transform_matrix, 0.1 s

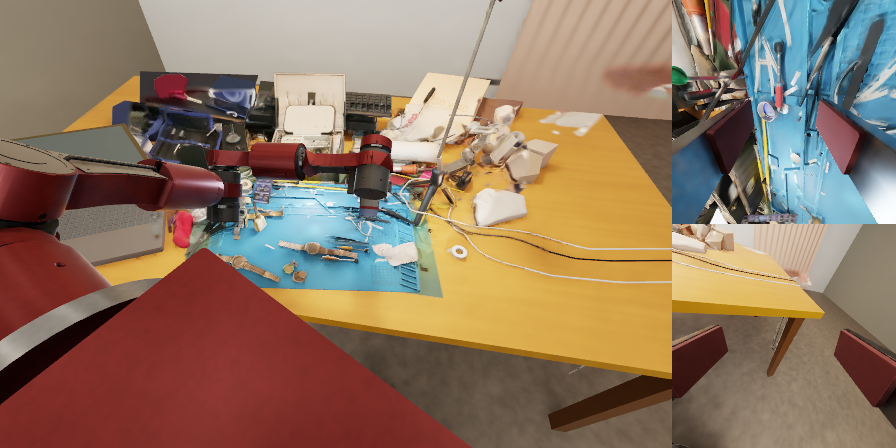R 428 -425 89, 94 -1 -33, 9 -95 29, 92. L 637 340 61, 42 25 -87, -75 -46 -49, 51. Base. Head 37 49. Camera 81 35 656, 53 39 -75, 60 -80 0
right matrix: 0.321 0.094 0.942 0.428 0.301 -0.954 -0.007 -0.425 0.898 0.286 -0.335 0.089; gripper: 0.092
left matrix: 0.520 -0.746 0.416 0.637 -0.854 -0.457 0.250 0.340 0.004 -0.485 -0.874 0.061; gripper: 0.051
base: 0.000 0.000 0.000
head: 0.649 0.851

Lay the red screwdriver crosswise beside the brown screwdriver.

right matrix: 0.321 0.094 0.942 0.428 0.301 -0.954 -0.008 -0.425 0.898 0.286 -0.335 0.089
left matrix: 0.509 -0.741 0.438 0.640 -0.861 -0.437 0.260 0.338 -0.001 -0.509 -0.861 0.054; gripper: 0.050
head: 0.647 0.849
